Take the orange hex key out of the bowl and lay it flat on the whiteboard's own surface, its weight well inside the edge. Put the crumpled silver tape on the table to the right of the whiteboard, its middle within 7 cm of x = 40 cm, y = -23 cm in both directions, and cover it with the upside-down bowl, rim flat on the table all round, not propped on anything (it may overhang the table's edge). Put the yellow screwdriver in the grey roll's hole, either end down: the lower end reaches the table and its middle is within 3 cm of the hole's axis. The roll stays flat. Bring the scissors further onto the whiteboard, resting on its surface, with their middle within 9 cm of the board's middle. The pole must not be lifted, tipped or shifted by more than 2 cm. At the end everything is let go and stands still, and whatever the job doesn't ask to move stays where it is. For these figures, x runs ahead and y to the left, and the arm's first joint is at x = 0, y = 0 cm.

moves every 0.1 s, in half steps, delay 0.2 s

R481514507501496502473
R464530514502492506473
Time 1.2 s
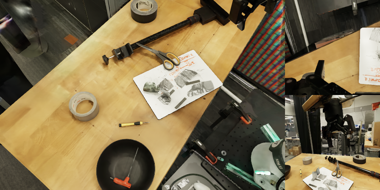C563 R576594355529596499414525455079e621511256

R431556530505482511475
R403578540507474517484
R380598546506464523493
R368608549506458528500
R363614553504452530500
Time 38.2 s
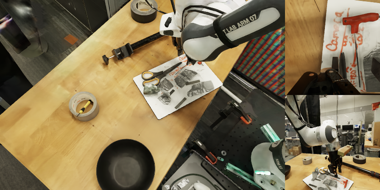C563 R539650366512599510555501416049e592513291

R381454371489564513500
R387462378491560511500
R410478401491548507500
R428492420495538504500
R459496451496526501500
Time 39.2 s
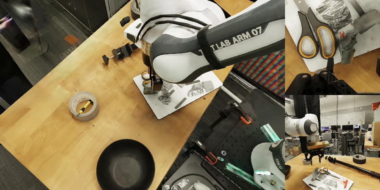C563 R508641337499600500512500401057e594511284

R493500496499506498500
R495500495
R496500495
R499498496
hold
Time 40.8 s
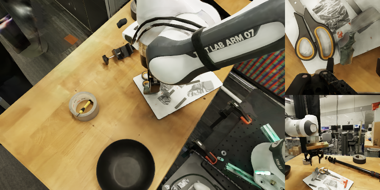C563 R508643336502600499509499400057e591512285

R500576506501494504500
R500548508502494506500
R498524509502494508500
R499508511502494508500
R499502511502496508500
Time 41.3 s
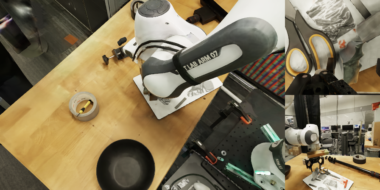C563 R508656336504600499509498400057e582515287

R499502511502496508500
R499502511502496508500
R502502508502496506500
R505504503
R506502498
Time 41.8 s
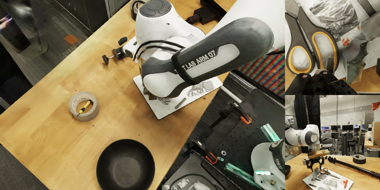C563 R507657337501600499510499400057e582516288

R503502495
R501498496
R501496498
R500496500
R502496499
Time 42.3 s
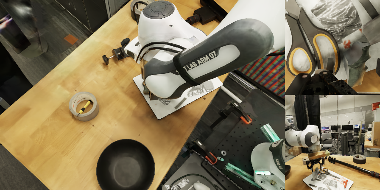C563 R508658337500600500511500401057e582516288

R502496499
hold
hold
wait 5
R500500500499500498460
R500500500499500498460
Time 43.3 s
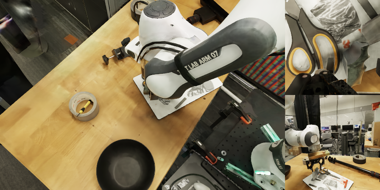C563 R508657337500600499511500401057e582515288

R500500500499500498460
R500500500500500500460
R500500500499500498464
R500500500499500498473
R500500500499500498481
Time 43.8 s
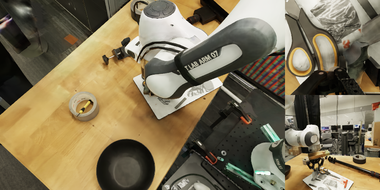C563 R508657337500600499511500401024e582515288

R500500500499500498483
R500500500499500498483
R500500500499500498483
hold
hold
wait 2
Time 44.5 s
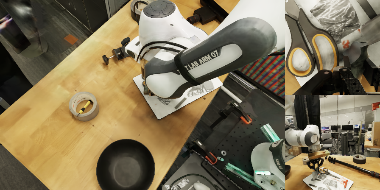C563 R508657337500600499511499401018e582515288

R496482501
R492464500
R492438500
R494416500
R498412499
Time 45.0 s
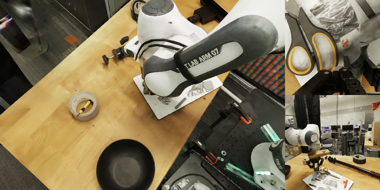C563 R507655337501600498511498401018e583515287

R500416500
R504442499
R504468501
R504488501
R505500503
